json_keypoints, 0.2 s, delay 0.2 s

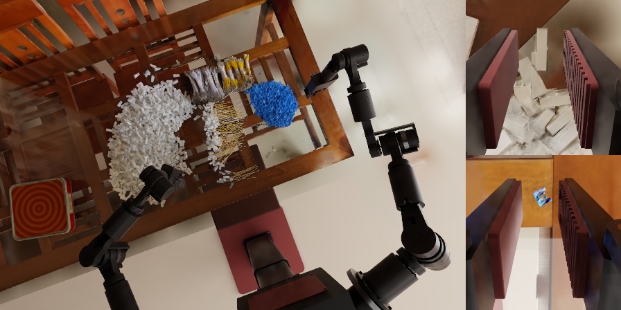R 651 -431 37, 0 0 -100, 1 -100 0, 20. L 478 240 48, -9 -10 -99, -75 66 0, 25. Camera 376 44 1375, 10 -4 -99, -34 -94 0
{"right": {"points": [650.9, -430.1, 157.1, 650.9, -410.6, 37.0, 651.2, -450.5, 37.2]}, "left": {"points": [488.9, 252.3, 166.5, 461.2, 255.2, 47.6, 494.7, 225.3, 47.6]}}

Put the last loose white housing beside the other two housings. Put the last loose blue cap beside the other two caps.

{"right": {"points": [650.9, -430.0, 157.1, 650.8, -409.7, 37.0, 651.2, -451.3, 37.2]}, "left": {"points": [487.1, 250.0, 160.1, 458.9, 253.8, 41.2, 493.7, 222.9, 41.1]}}
